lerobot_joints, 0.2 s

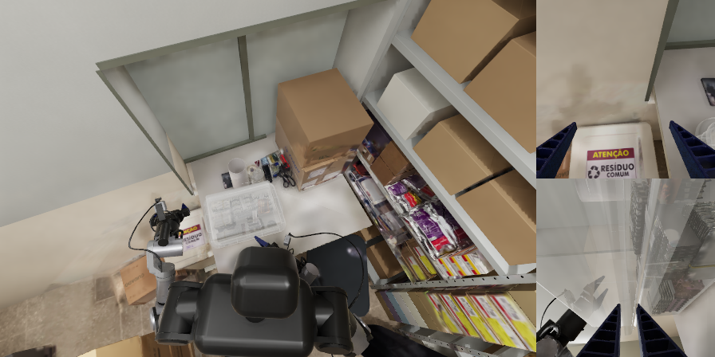R joints 11 -30 38 -110 -144 18 -134, 281 30 131, 66 75 -6, -6 -2 -100, 19. L joints 5 23 25 -139 16 77 72, 389 431 212, 78 30 -55, 35 -94 -1, 103. Camera 45 -31 1277, 43 1 -90, 4 -100 0
{"right_j1.pos": 11.1, "right_j2.pos": -29.8, "right_j3.pos": 38.2, "right_j4.pos": -109.6, "right_j5.pos": -143.7, "right_j6.pos": 18.0, "right_j7.pos": -133.9, "right_grip.pos": 18, "left_j1.pos": 4.9, "left_j2.pos": 23.0, "left_j3.pos": 24.5, "left_j4.pos": -138.6, "left_j5.pos": 15.9, "left_j6.pos": 77.5, "left_j7.pos": 72.2, "left_grip.pos": 100}

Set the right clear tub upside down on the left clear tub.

{"right_j1.pos": 11.1, "right_j2.pos": -29.1, "right_j3.pos": 38.1, "right_j4.pos": -108.1, "right_j5.pos": -143.6, "right_j6.pos": 18.8, "right_j7.pos": -134.7, "right_grip.pos": 50, "left_j1.pos": 4.9, "left_j2.pos": 23.0, "left_j3.pos": 24.5, "left_j4.pos": -138.6, "left_j5.pos": 15.9, "left_j6.pos": 77.5, "left_j7.pos": 72.2, "left_grip.pos": 100}
